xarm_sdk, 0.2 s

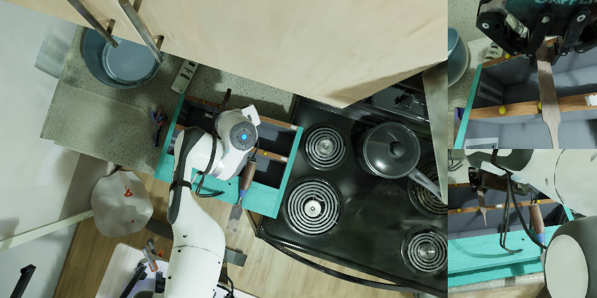R 741 79 143, 20 27 -94, 5 -96 -26, 30. Camera 597 6 1172, 4 2 -100, 35 -94 0
arm.set_servo_cartesian([741.5, 78.9, 142.8, -164.6, -12.0, 0.0])
arm.set_gripper_position(295)

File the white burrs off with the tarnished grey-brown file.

arm.set_servo_cartesian([741.4, 79.4, 143.5, -165.2, -12.1, 0.1])
arm.set_gripper_position(302)
